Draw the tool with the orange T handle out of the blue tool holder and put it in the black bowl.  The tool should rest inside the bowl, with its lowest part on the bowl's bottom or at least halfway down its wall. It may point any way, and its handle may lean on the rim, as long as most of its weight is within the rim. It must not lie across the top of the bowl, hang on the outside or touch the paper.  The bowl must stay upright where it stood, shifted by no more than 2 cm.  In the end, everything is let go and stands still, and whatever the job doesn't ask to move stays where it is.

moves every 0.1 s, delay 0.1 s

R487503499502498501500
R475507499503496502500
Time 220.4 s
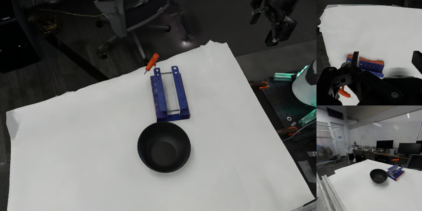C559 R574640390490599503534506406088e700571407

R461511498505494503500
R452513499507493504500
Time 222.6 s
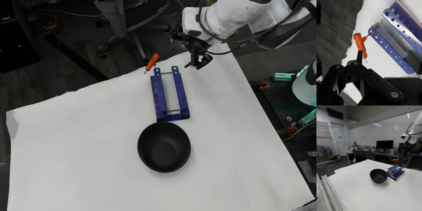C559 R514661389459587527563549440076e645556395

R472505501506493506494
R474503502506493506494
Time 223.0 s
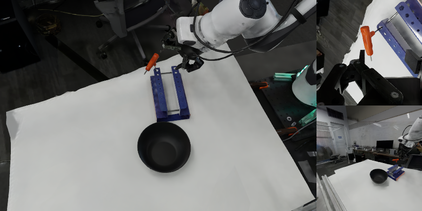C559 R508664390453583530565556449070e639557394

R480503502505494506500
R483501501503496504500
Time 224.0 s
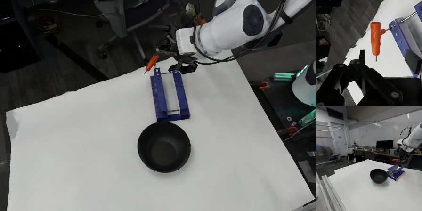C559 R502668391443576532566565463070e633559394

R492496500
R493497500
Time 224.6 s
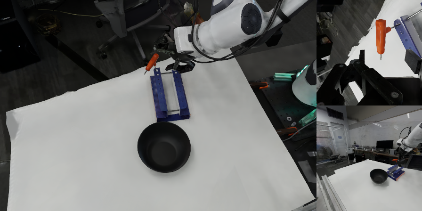C559 R500667391441575531565566463070e632559395

hold
hold
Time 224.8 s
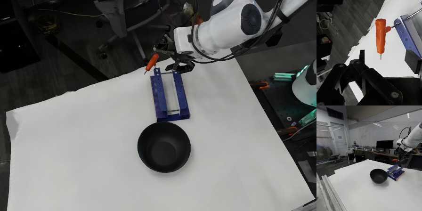C559 R500667391441575531565566463070e632559395

hold
R496506504500500500488
R490513507500500500488
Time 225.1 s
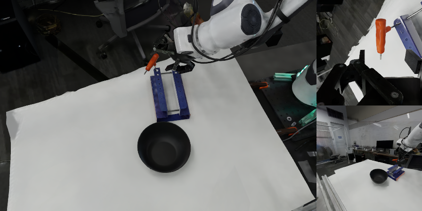C559 R500667391441575531565567463068e632559395

R486519509500500499477
R484521509500500499487
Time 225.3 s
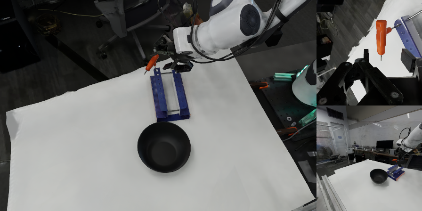C559 R499668392441575532565567463058e630559395

R484520507500500499488
R485516506
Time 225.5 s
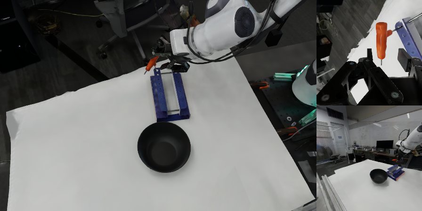C559 R497672394442575532565566463045e626561395

R487512505
R489509504500500500495
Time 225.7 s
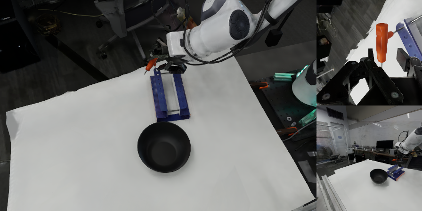C559 R496674394442575532566566463045e624562395

R491508504500500500495
R491507504500500500495
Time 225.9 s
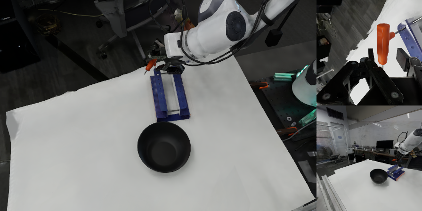C559 R494675395442575532566566463042e622562395

R492507504
R493506504
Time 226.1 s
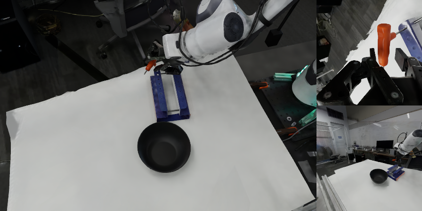C559 R493676395443575532566566463040e621563395

R495504503
R496502502
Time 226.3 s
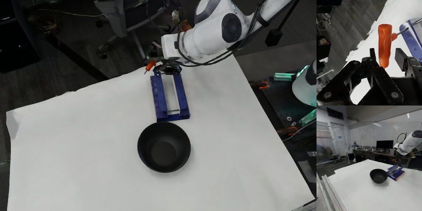C559 R493677395443575532566566463040e620563395

R497501502
R498500502
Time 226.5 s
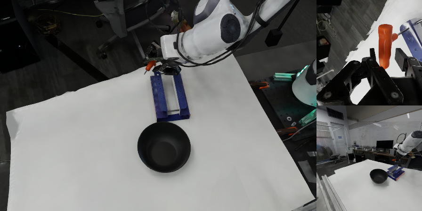C559 R492678395443575532566566463040e619564395

hold
hold
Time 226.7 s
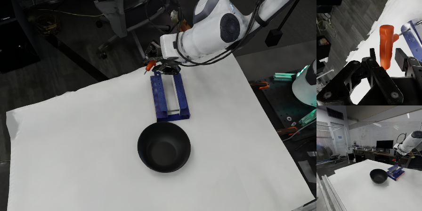C559 R492677396442575532566566463040e619564395

hold
R500500498
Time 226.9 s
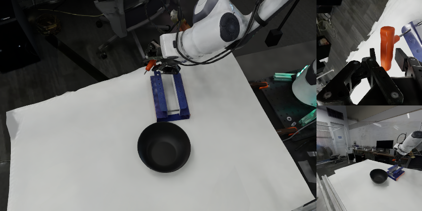C559 R492678396442575532566566463040e619564395

R500500498
hold
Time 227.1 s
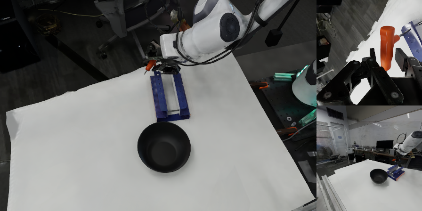C559 R492678396442575532566566463040e619564395

hold
hold
